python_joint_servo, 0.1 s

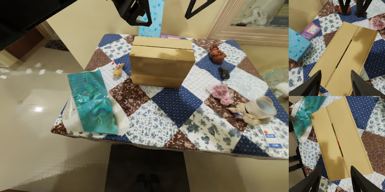R joints -102 40 93 -82 -117 19 76, 598 -123 310, -3 50 -86, 87 -42 -27, 49. L joints 84 -36 -70 108 79 1 -61, 574 23 309, 41 -61 -68, -90 -39 -18, 49. Torso joints 140. Base. Camera 218 25 435, 50 0 -87, 0 -100 1
right.servo_j([-1.783, 0.696, 1.625, -1.435, -2.050, 0.329, 1.326])
right.gripper.move(0.049)
left.servo_j([1.468, -0.628, -1.220, 1.878, 1.379, 0.021, -1.072])
left.gripper.move(0.049)
torso.move(0.140)
base.move(0.000, 0.000, 0.000)

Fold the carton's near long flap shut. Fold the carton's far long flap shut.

finish()
